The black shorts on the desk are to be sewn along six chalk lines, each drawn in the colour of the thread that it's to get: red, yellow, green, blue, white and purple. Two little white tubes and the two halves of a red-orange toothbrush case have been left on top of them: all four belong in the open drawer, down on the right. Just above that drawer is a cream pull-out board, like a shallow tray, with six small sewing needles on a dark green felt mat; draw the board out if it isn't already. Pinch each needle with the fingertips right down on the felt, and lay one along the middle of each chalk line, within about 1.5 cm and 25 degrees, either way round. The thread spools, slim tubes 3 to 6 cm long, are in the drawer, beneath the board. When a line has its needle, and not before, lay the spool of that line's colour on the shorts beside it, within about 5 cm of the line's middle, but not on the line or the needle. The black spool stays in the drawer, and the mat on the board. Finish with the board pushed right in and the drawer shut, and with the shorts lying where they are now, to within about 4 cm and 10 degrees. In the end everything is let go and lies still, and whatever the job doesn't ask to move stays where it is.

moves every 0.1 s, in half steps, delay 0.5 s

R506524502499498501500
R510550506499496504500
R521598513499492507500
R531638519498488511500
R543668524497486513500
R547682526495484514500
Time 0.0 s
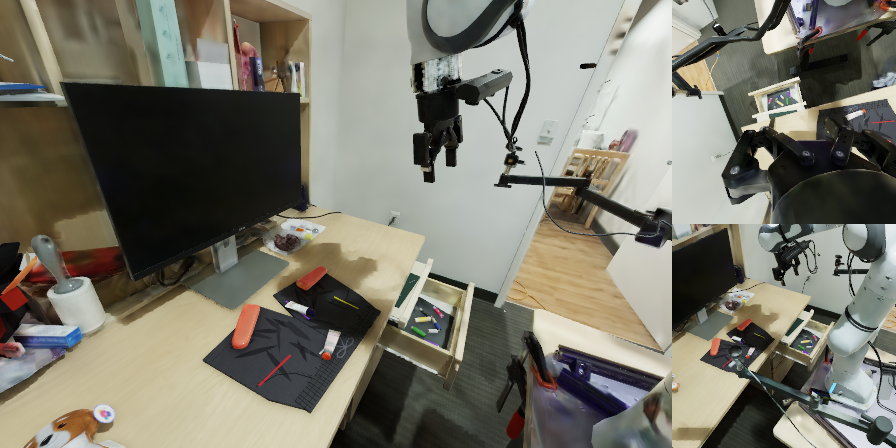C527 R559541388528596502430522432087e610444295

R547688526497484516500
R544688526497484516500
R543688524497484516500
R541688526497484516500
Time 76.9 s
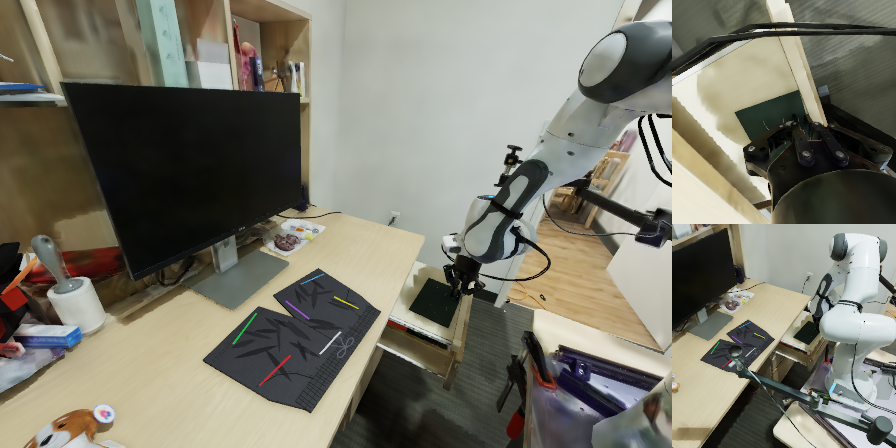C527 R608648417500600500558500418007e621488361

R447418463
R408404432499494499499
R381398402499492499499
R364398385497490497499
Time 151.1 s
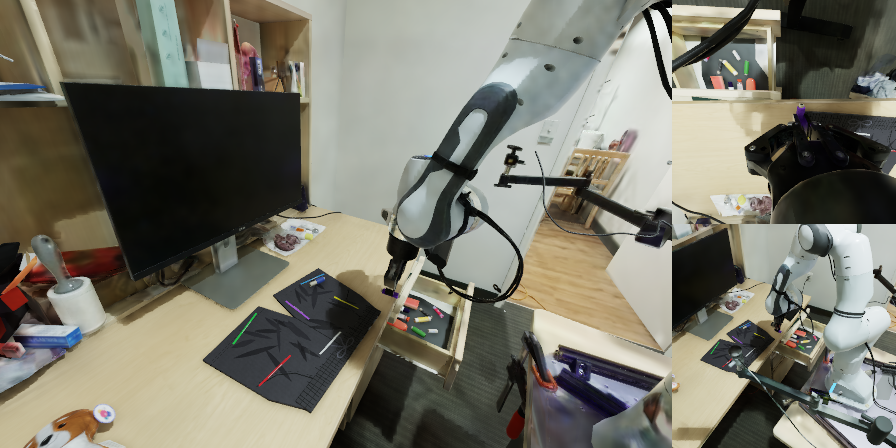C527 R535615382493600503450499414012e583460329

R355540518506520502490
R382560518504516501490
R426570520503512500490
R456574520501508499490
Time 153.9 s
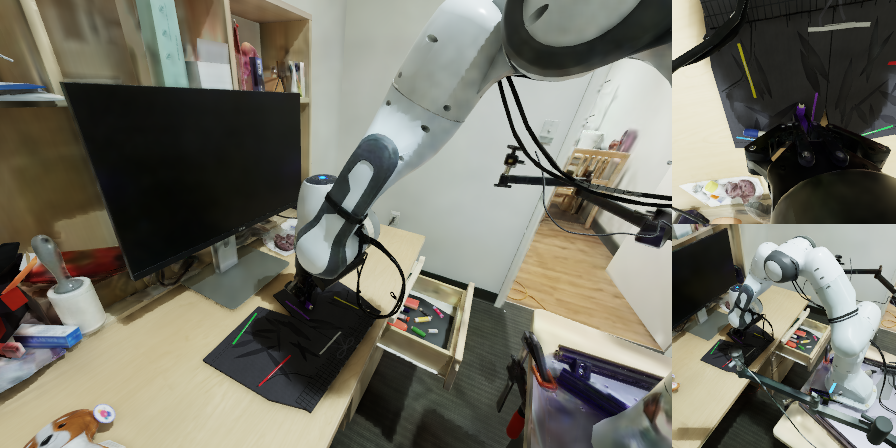C527 R487628384490599509434500425021e556481329

R652446501494470492500
R684462498492462491500
R697470495491458492500
R698472494493456493500
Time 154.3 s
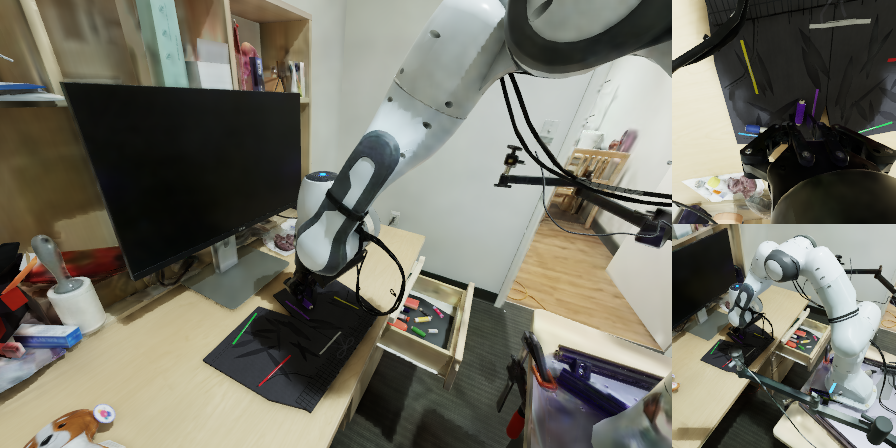C527 R487624386489599511434501425027e559479329

R696470493493456496500
R691472493496454496500
R688474493496452496500
R681488501496448496500
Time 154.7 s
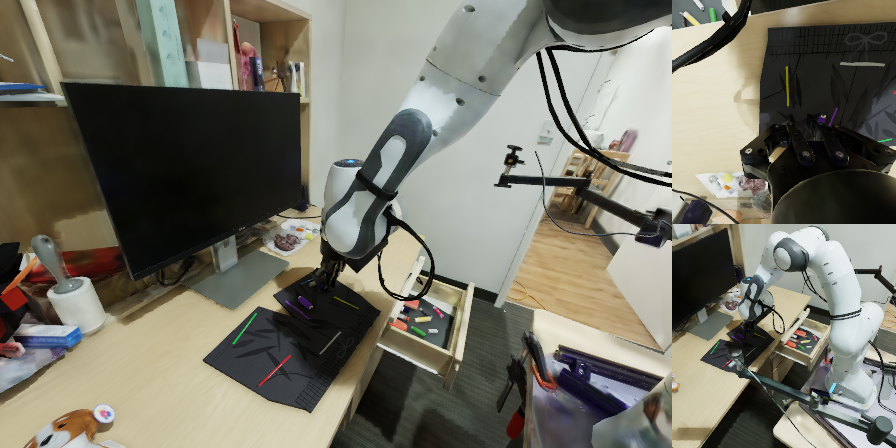C527 R509620390493599507446502416027e569471332

R678502508496444496500
R663532522499446499500
R648556532503450503500
R619592544503452505500
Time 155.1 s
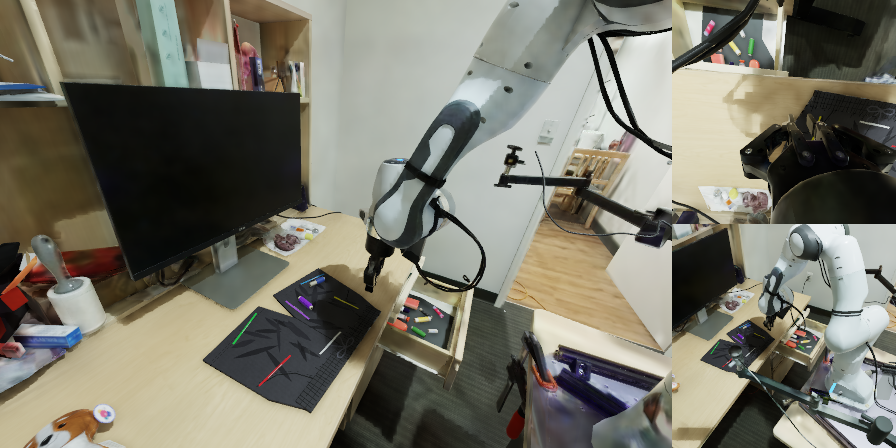C527 R538621393496600503463501407027e583466337

R598622552505454507500
R576644565506456508500
R561658579506456508500
R552666589509468511500
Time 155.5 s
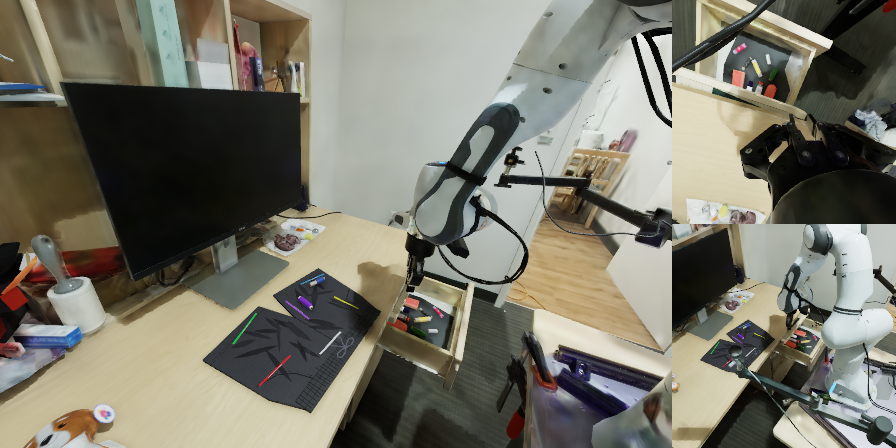C527 R562623397499600501484501401027e593466341

R550668595511478515500
R545658594512488516500
R541646590511492518500
R523614577509494516500
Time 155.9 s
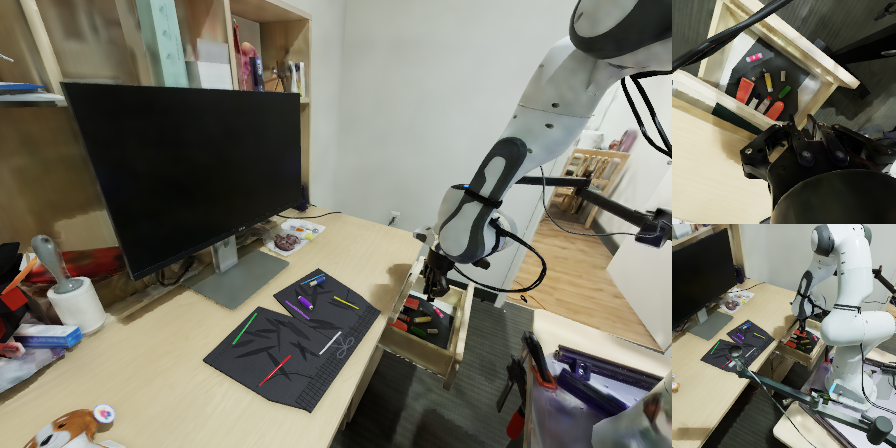C527 R580642404496600503508503400027e603480355

R511584566509496516500
R499544550508496512500
R492516536506496508500
R489498528505496507500
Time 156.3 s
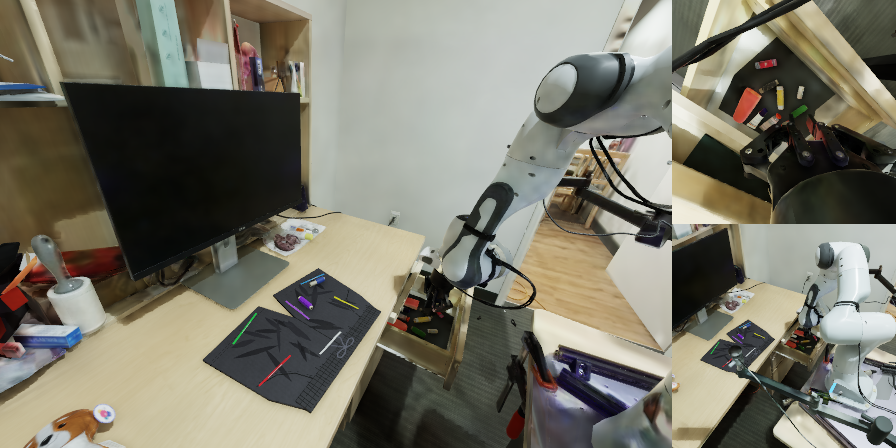C527 R589665415491599506515507401027e611502366

R487488521504496504500
R490486515503496505500
R494488510
R496488507
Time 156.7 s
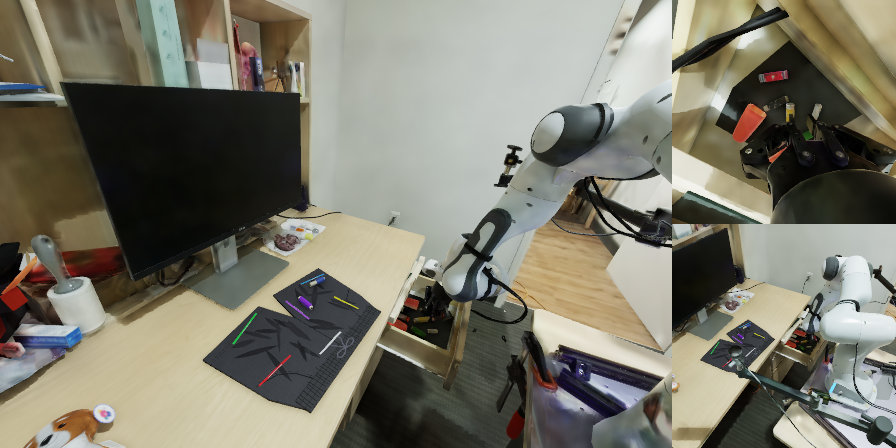C527 R592677420487599508515510402027e618515370

R502492504
R503494500
R501496499
R498498496
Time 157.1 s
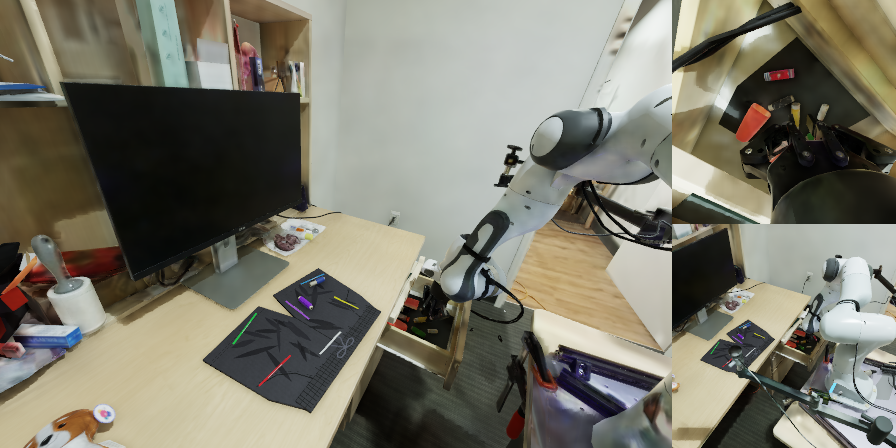C527 R590677422485598509516512402027e619517370

R498498496
R498498496
R500500494
R501500496
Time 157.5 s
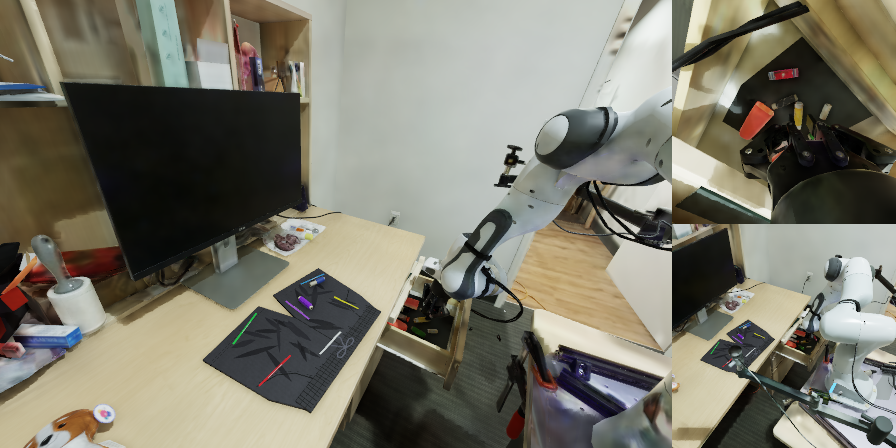C527 R591676423484598510516513402027e621517370

R501500496
hold
hold
hold
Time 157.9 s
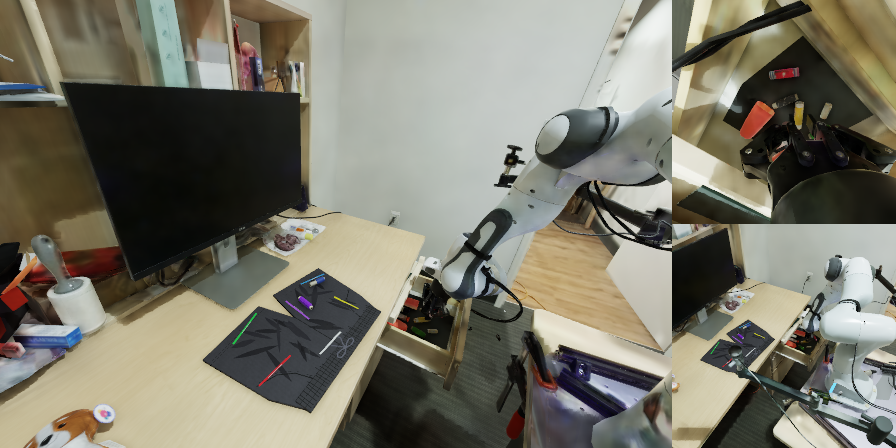C527 R590676423483598510517512402027e621517370

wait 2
R499514501500498497500
R495530503500494497500
R495538503500492497500
R496542507501492499500
R501540511
R504536514
R504532514
R504528514
R504526514501498499472
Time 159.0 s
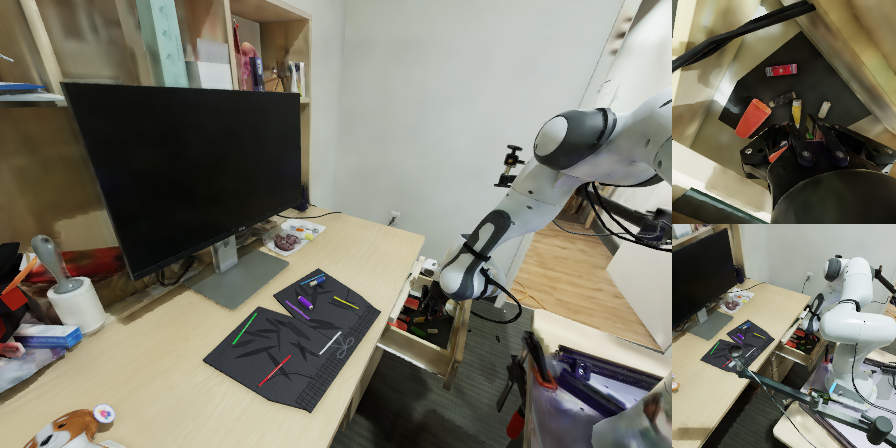C527 R589677422484598509518512402027e621518370

R504524514501498499472
R504520514501498499475
R502518513501498499483
R508494509501498499484
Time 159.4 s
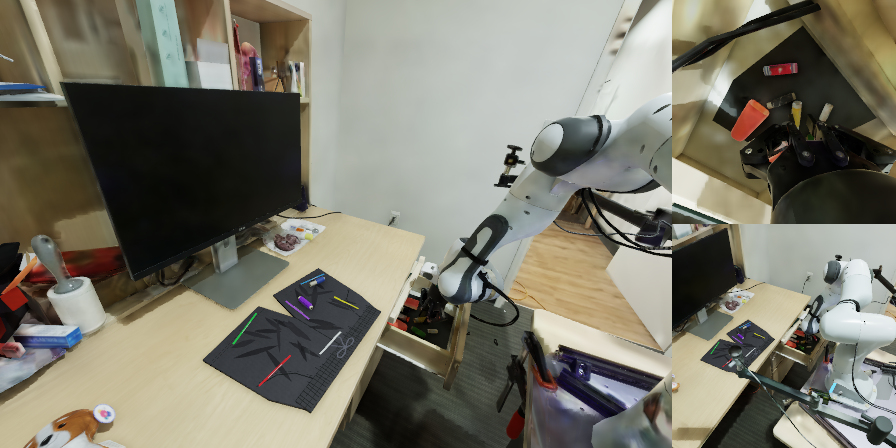C527 R589680422483598508520512403027e620521370

R510470506501498499484
R512422492501500496490
R514378475498500493490
R508338443494500486490
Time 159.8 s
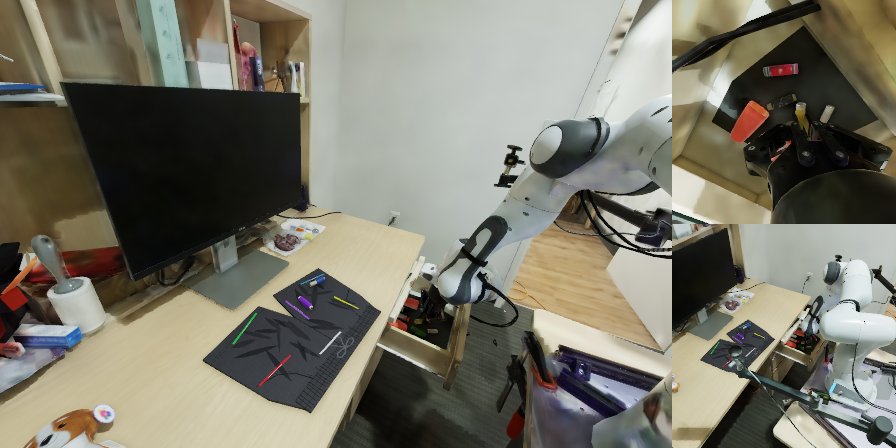C527 R589681422483598508520511403015e620521370

R501314418489502482490
R489304402488514481490
R477300394489524482490
R465302394491538486490
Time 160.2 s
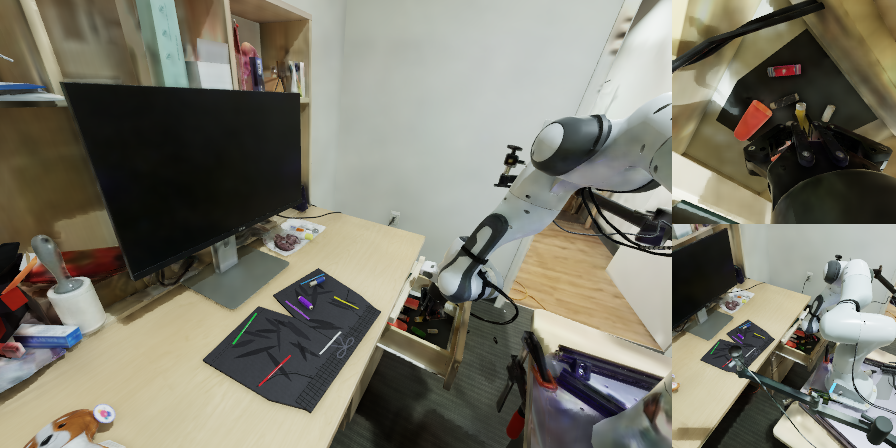C527 R589678423484598509520512403015e620518369

R457306398494546489490
R435320405494550492490
R414334413495552493490
R382362425497554500490
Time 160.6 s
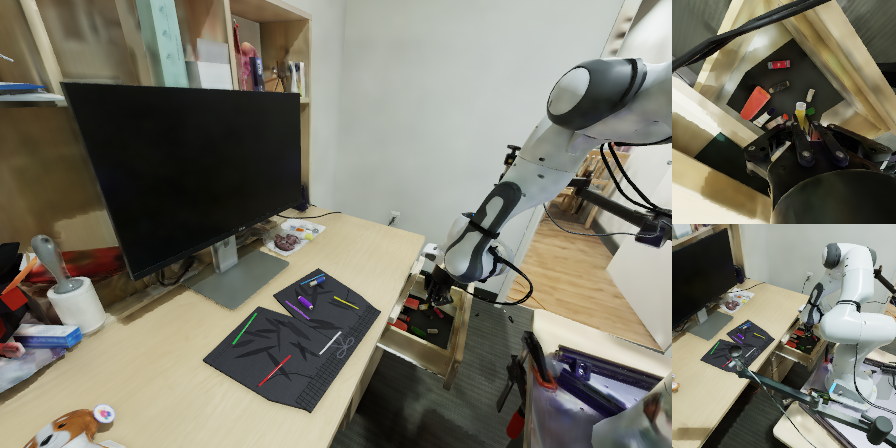C527 R586653415490599506519507402015e614493363

R357388435499556504490
R341422447500556508490
R332450460499554510490
R330474472499552510490
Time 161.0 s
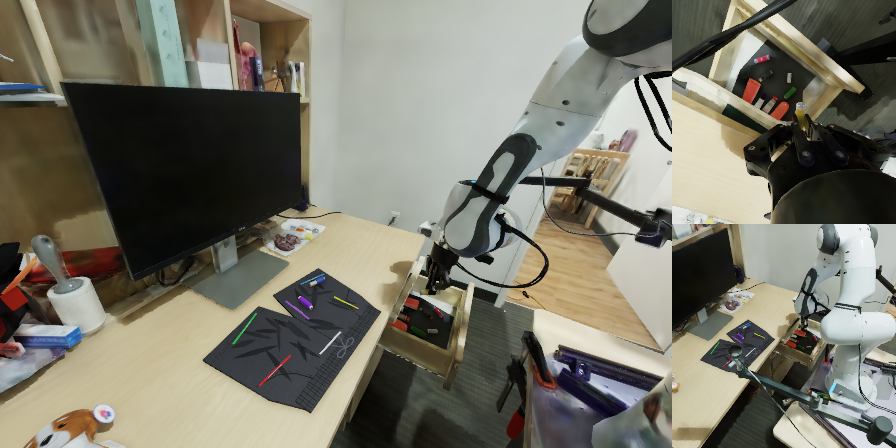C527 R576629404495600504499504400015e604471348

R328488483499548510490
R347498498499548510490
R369510506499546510490
R399536512499534507490
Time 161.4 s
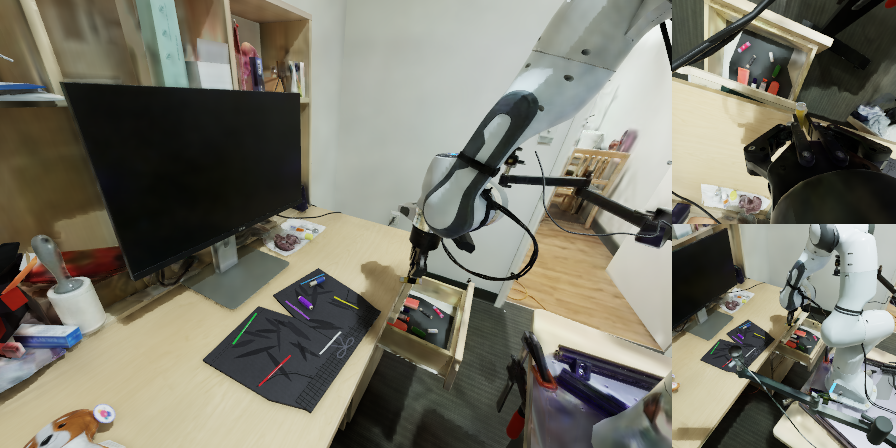C527 R556616396494600505477503403015e595461336

R420558515499524504490
R447568517499514501490
R466568520501510501490
R479560524503508503490
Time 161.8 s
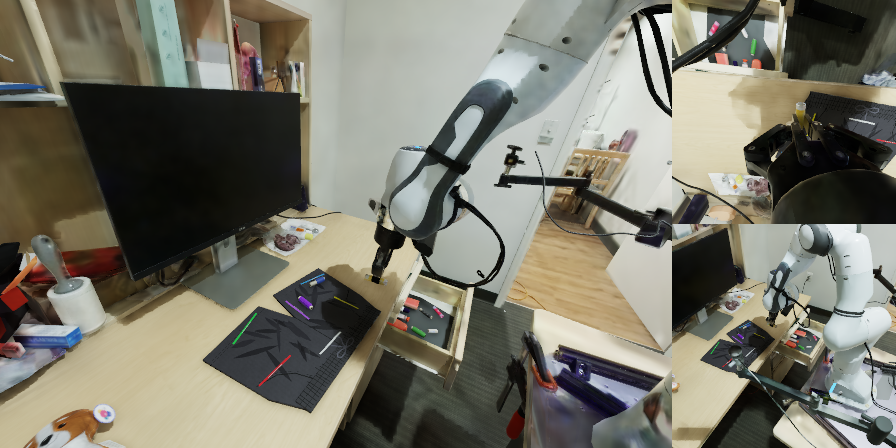C527 R531612391490599506457502410015e586461332

R486550522503508503490
R487540521503508503490
R487534518503506503490
R485524516504506504490
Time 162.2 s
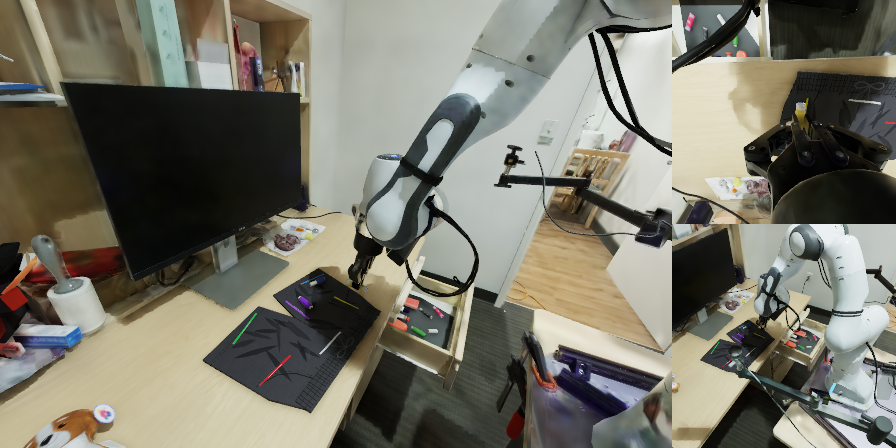C527 R520619390490599506449500414015e578467335

R487516515504506504490
R488510513503506503490
R488506513503506503490
R490504515503506503490
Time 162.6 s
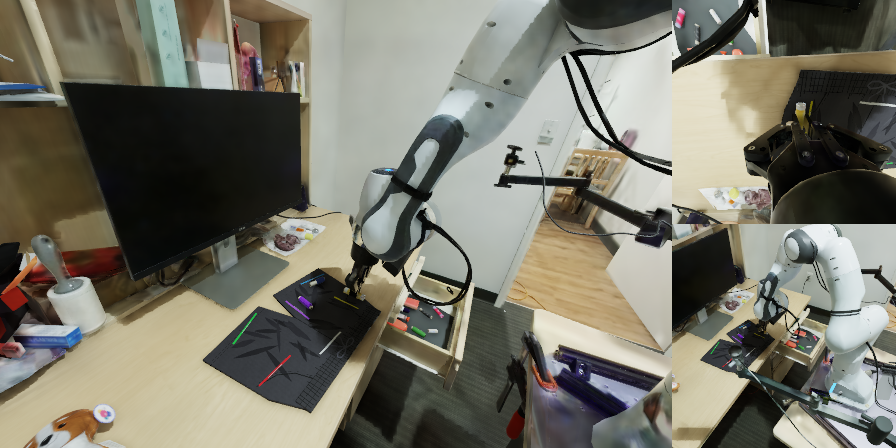C527 R520625390490599505448499415015e575472338

R491504510
R495504506
R497504503
hold
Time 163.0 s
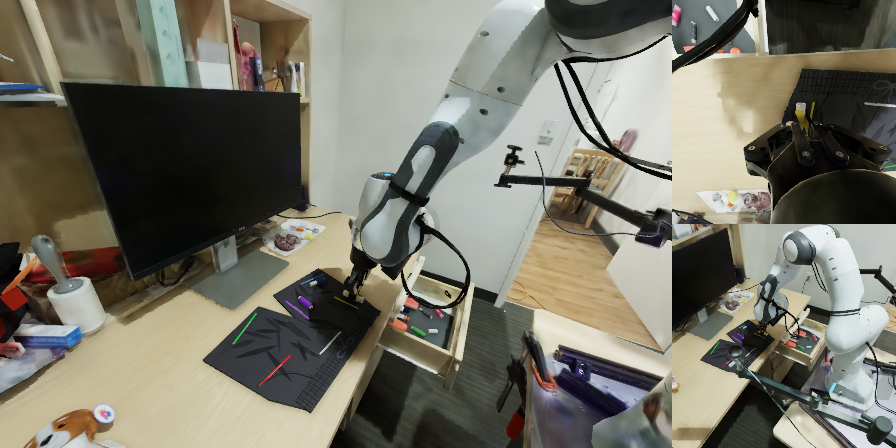C527 R520627391489599506448499415015e574473339

hold
hold
hold
R500502500500500500515
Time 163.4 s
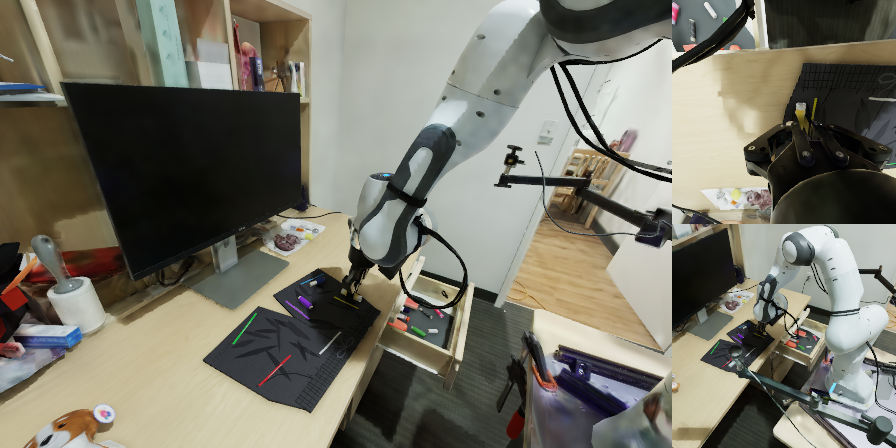C527 R518628392489599507446500416015e573474339

R500502500500500500515
R504476501500500500515
R507450501500500500507
R536432505499506499500
R567420509498512496500
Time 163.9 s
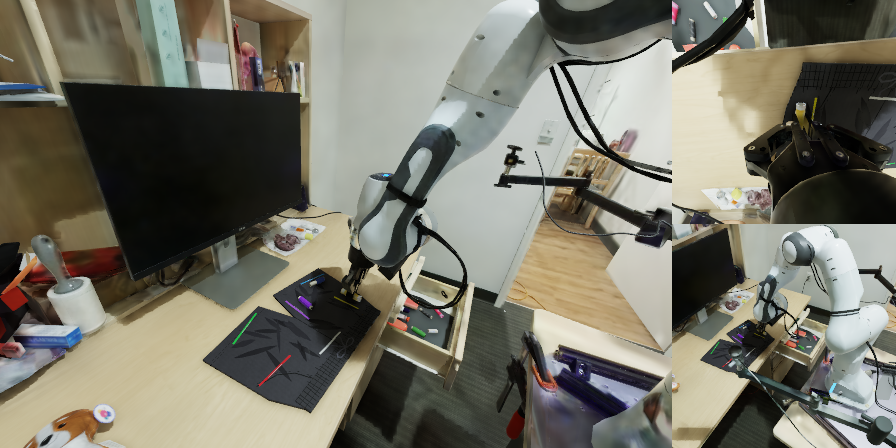C527 R518628392488599507446500416015e573474339

R624432511494522492500
R664446512491530489500
R693464511489536488500
R703476512488538489500
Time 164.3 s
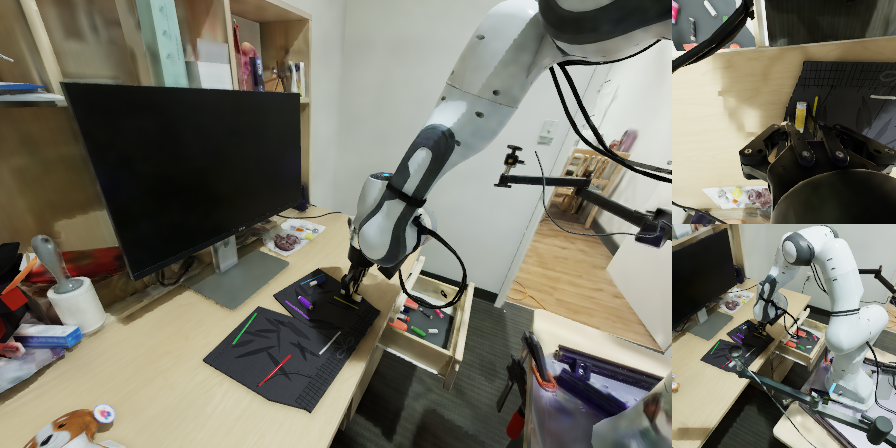C527 R518627393488599508445500416030e574473339

R701494515488542489500
R692510518488544489500
R676536528490542491500
R661562536491538492500
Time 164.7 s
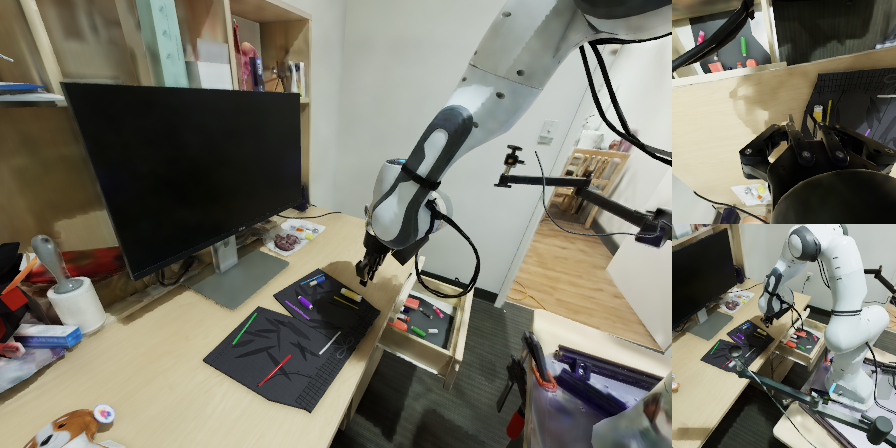C527 R532620399492599509436501423030e580468338

R634596544491536495500
R614624558496536496500
R594648572497534497500
R583662582498532496500
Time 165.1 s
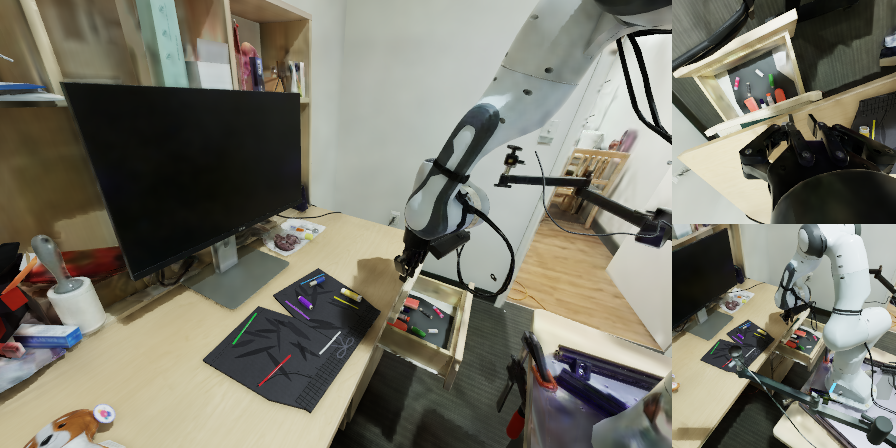C527 R566622407500600506419503442030e589467341

R576670586500522494500
R575670591502514494500
R570660587504506493500
R567652584504504493500
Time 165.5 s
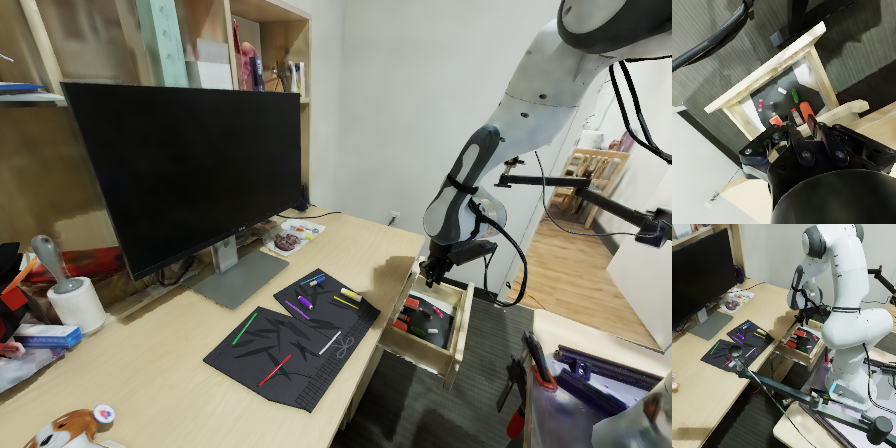C527 R587636413504600503409505458030e593477351

R552620571502502494500
R537592557503500497500
R519554539
R507526525
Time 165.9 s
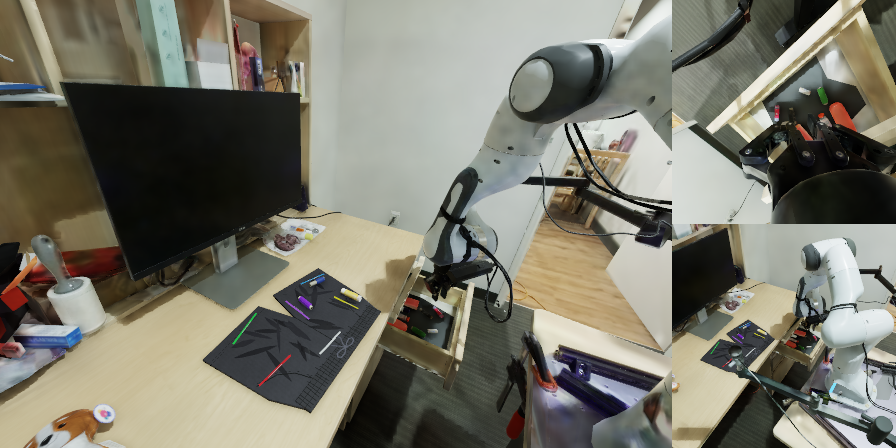C527 R599659424509600502406509466030e594498363

R501506514
R499496507
R501494501
R503496497
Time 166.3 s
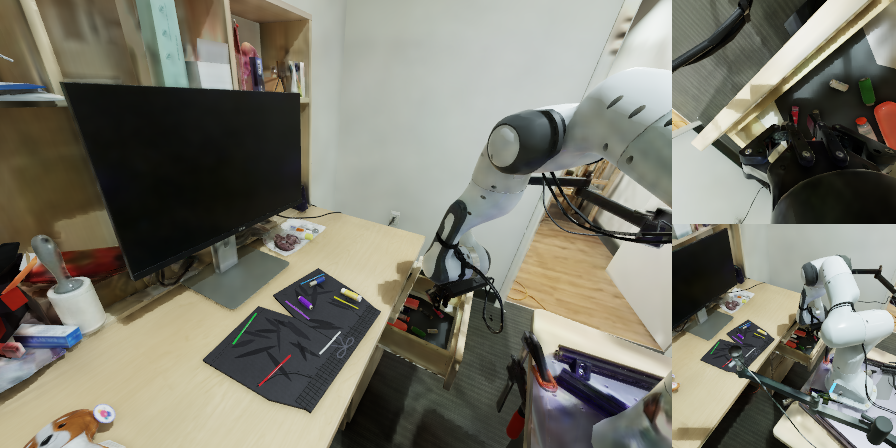C527 R606674431512599504406513467030e595515368

R502496494
R501496496
R498496496
R494496498
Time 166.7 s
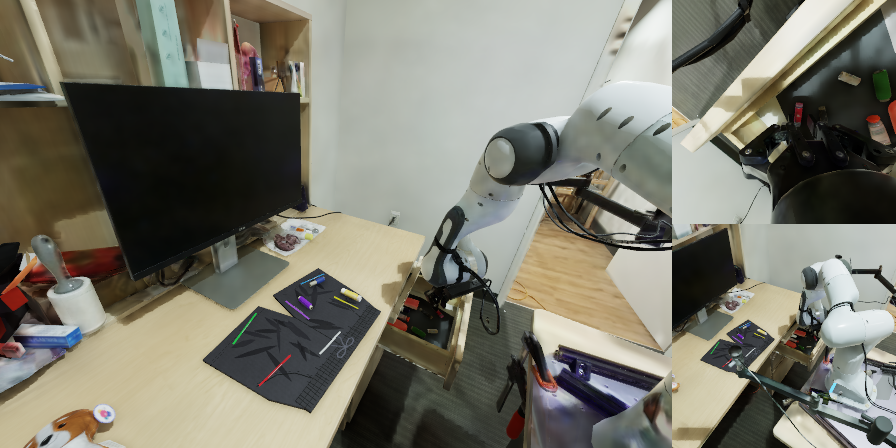C527 R607677434512599506407513467030e596519369

R494496498
R494494498
R497494497
R499494499
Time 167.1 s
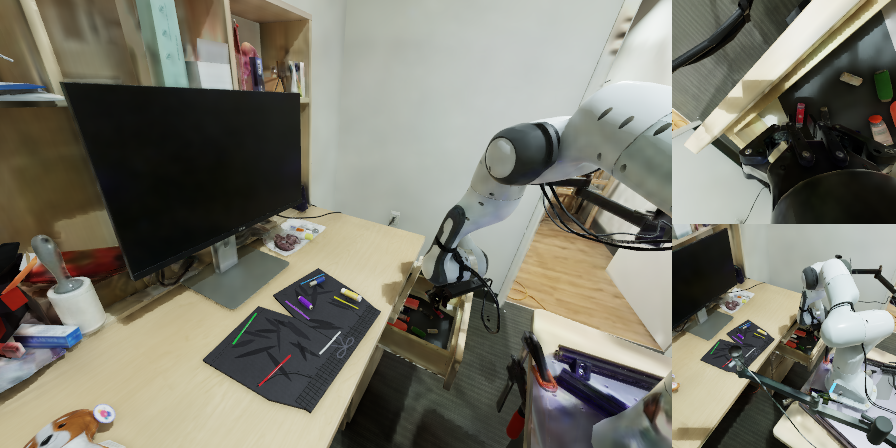C527 R608677434512599504406513468030e596519369

R500496497
R501498496
R501500496
R502500494
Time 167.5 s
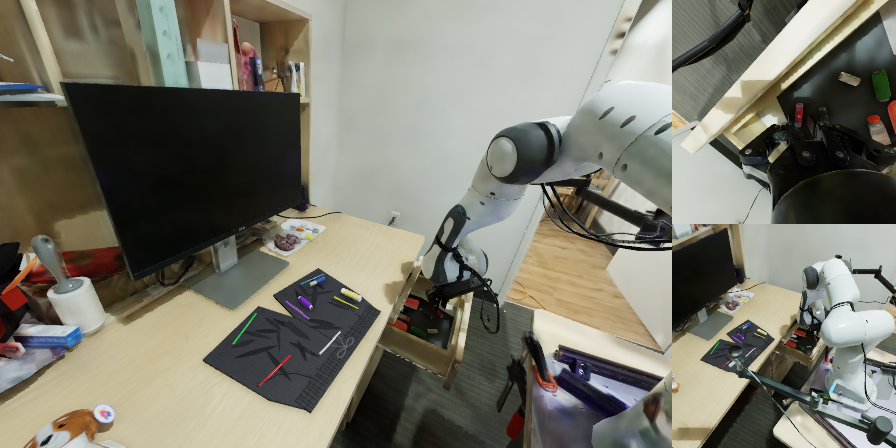C527 R607677434511599504406512467030e597519369

R504516496
R505532497
R504538498
R503544503
R503540508
R501536514
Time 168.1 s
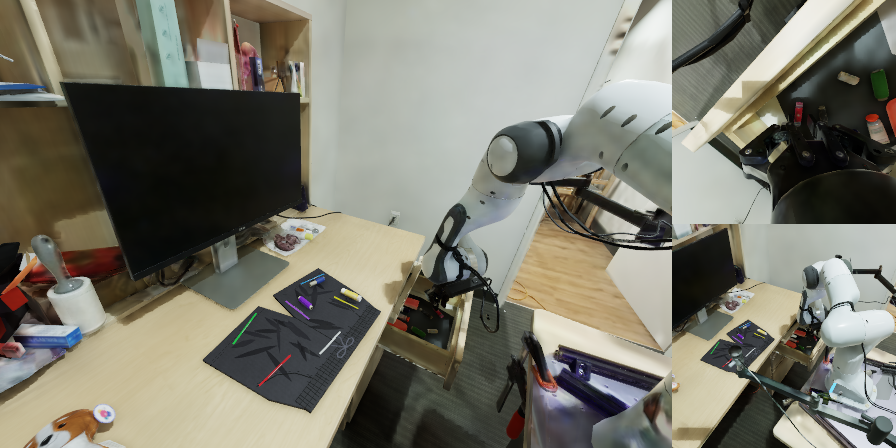C527 R607677434511599504406512467030e597519369

R501532517
R500530518
R498528517504500498470
R498526517504500498470
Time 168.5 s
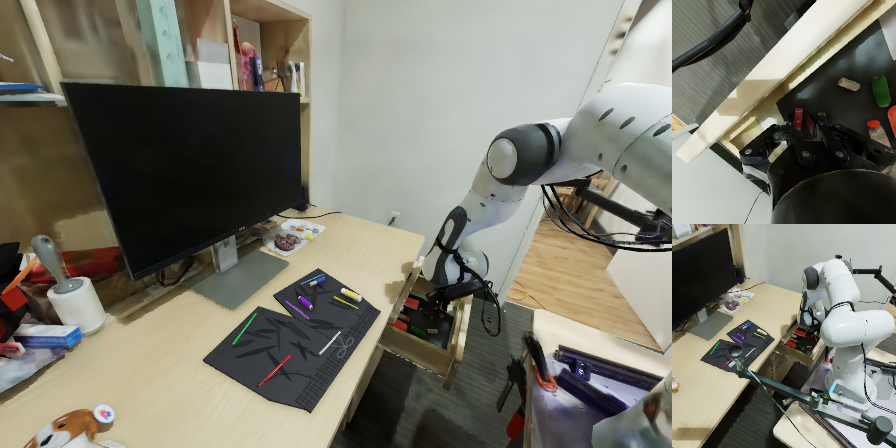C527 R607679432511599502406511467030e597520369

R500524516504500498473
R500520516504500498483
R498494511504500498487
R495468509504500498487
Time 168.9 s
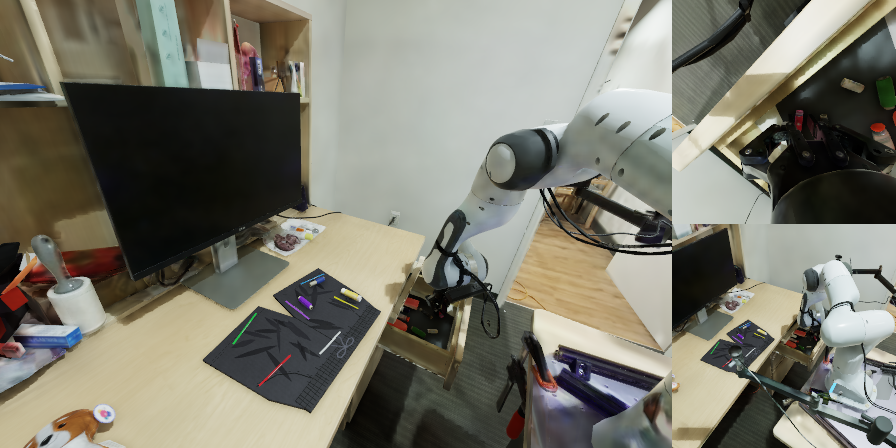C527 R608681432511599502406511467026e598522369

R479424487503500500487
R465382467503500503490
R441354428500500506490
R420342397498500509490
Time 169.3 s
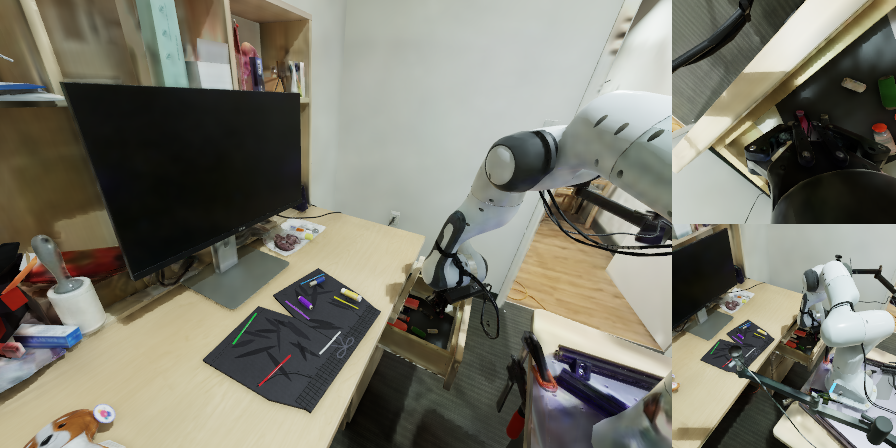C527 R608682432511599502406511467012e598522369

R409342374496504510490
R408344362496508510490
R411346359496522507490
R414348359496534504490
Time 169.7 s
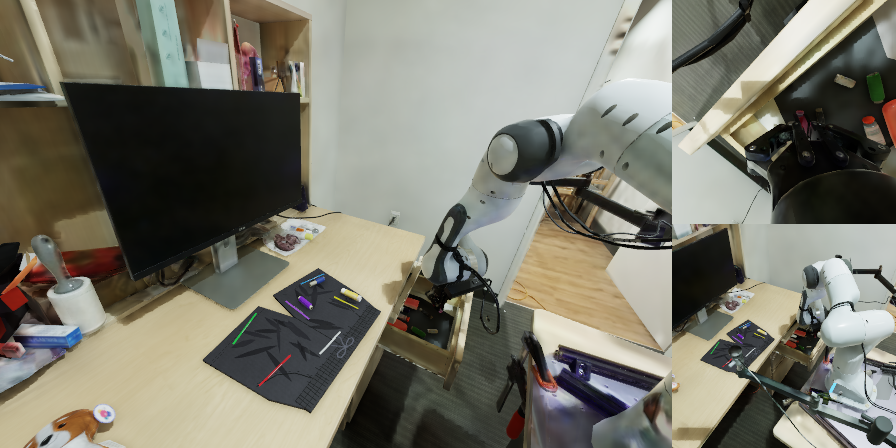C527 R605674432510599503406511467012e597515368

R413350363496542502490
R410354364494544500490
R404362367496544499490
R399370373496544499490
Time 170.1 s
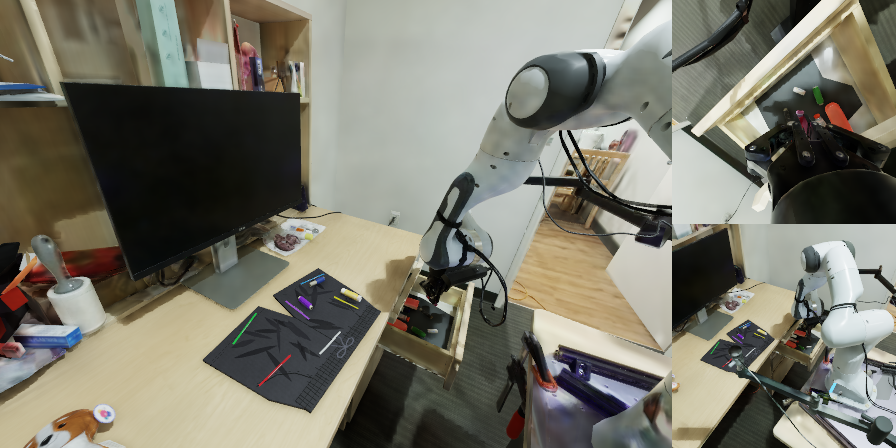C527 R589652416504600500406504466012e592491359

R387388378499546499490
R376404384500546500490
R363426392503548500490
R355444398503550500490
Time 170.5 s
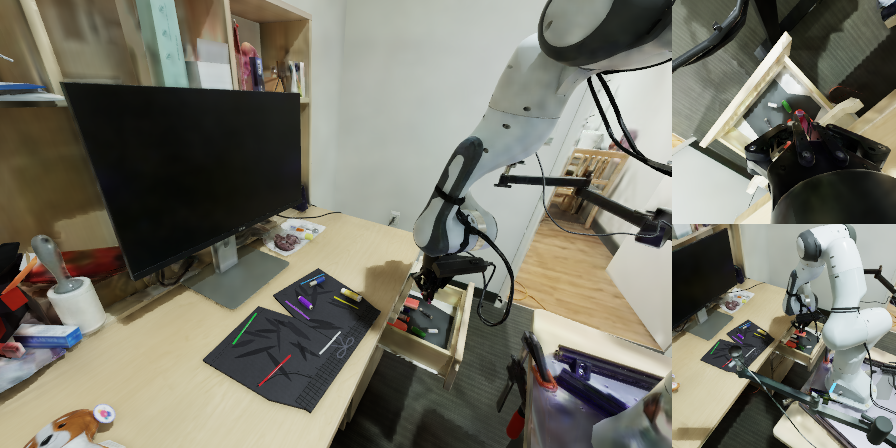C527 R573634398503600496402502482012e586472345

R347464410504550501490
R342478419504548501490
R338488426503546500490
R333492435503544500490
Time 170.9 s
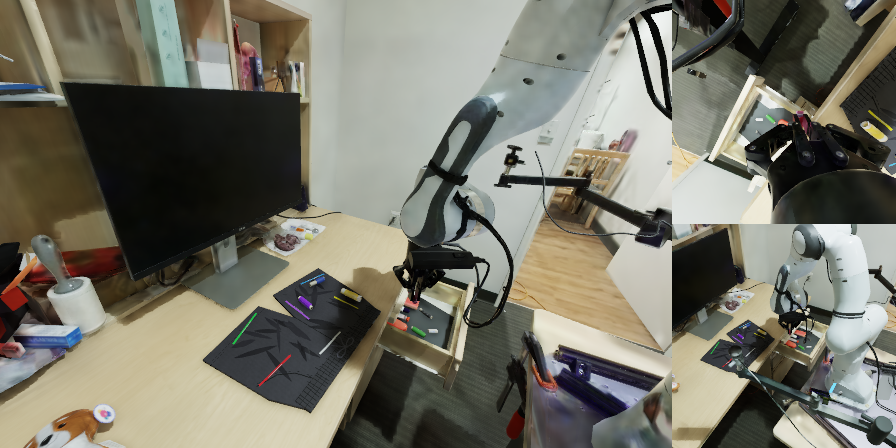C527 R553620381503600495400503501012e581461328

R326498439504544498490
R324504442504544498490
R321510443504544498490
R320512444504544498490
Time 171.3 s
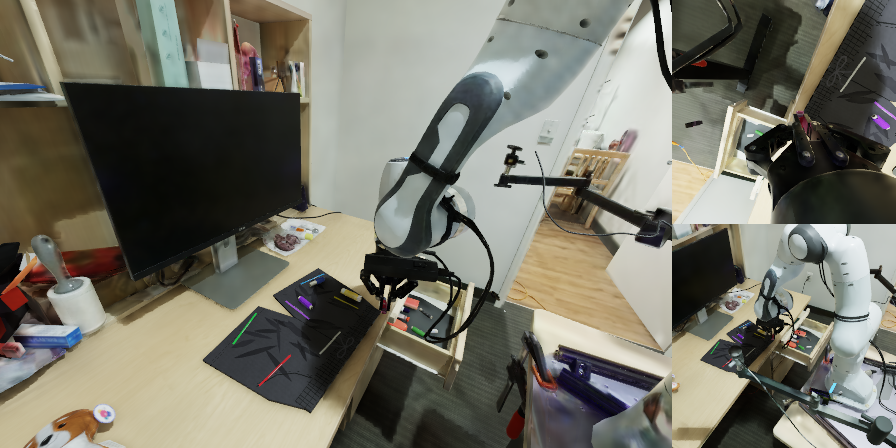C527 R533616367501600496402502518012e575458318

R325516447504544498490
R330518451504546498490
R356538463504536498490
R379556473504528498490
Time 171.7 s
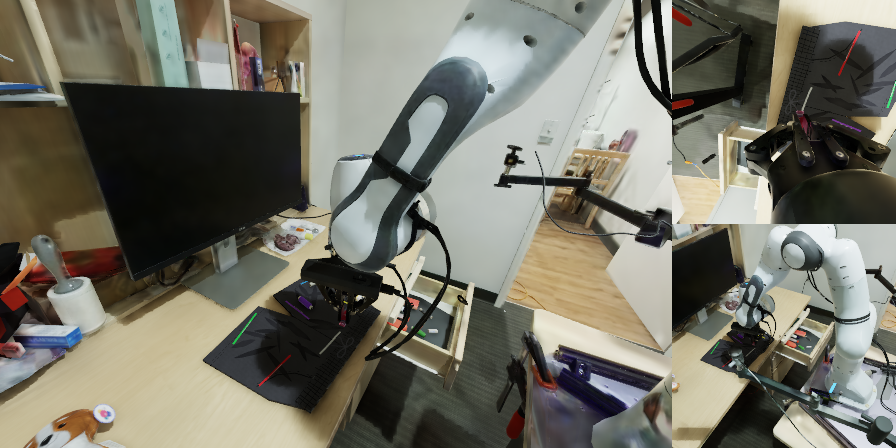C527 R508613355500600497406501535012e568460311

R420570491504520498490
R451576502501514499490
R469566507501512499490
R475554510501510501490
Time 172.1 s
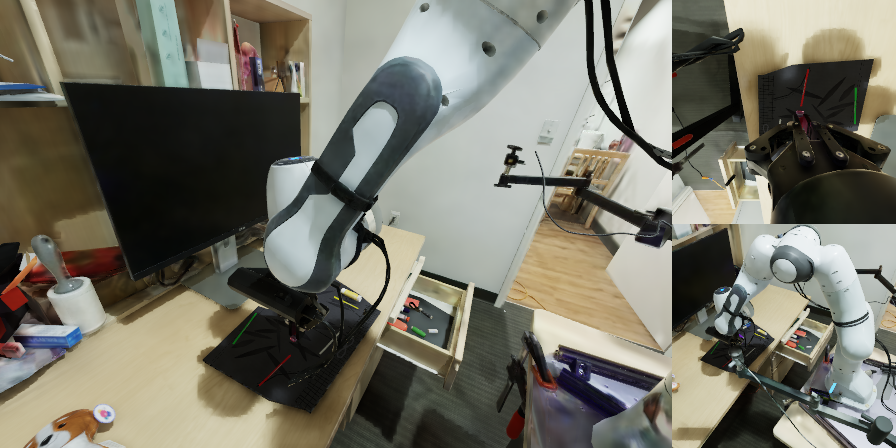C527 R484613344500600498414501551012e558467305

R476544508502508504490
R478538507502508504490
R479528505502508504490
R478520504502508504490
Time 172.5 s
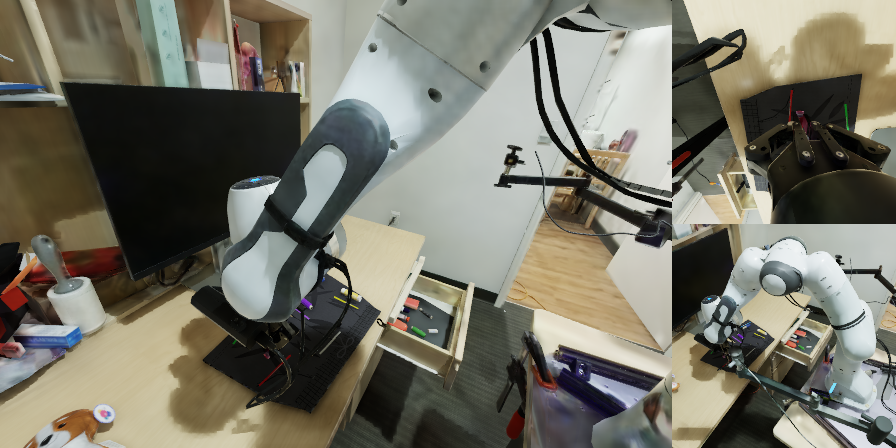C527 R474621340501600499418502557012e550475304

R478512504500508506490
R478508504500508506490
R480508504500508506490
R482508502500508506490
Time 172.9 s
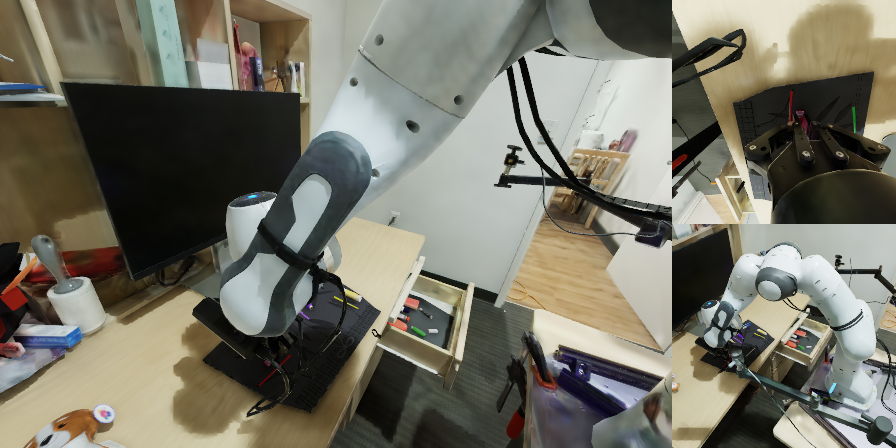C527 R474627341503600500418502557012e546479304

R485510502502506504490
R489508501
R493506499
R496506499
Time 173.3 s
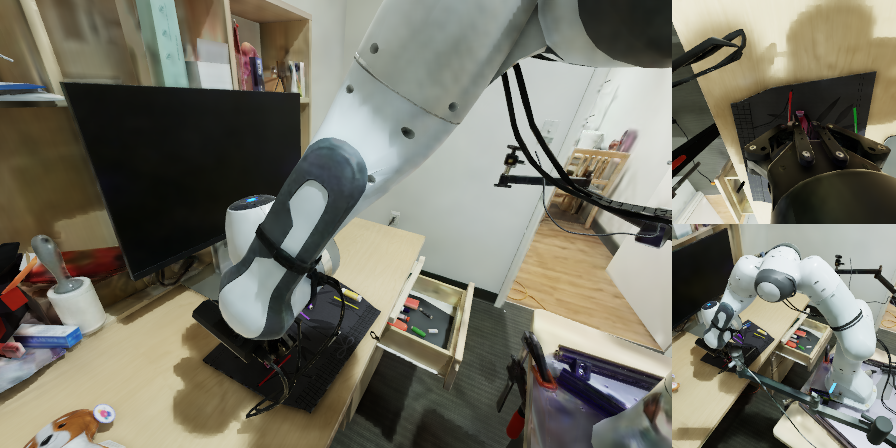C527 R473627341502600499418502558012e546480304

R499506499
R501506499
R501506499
R501506499
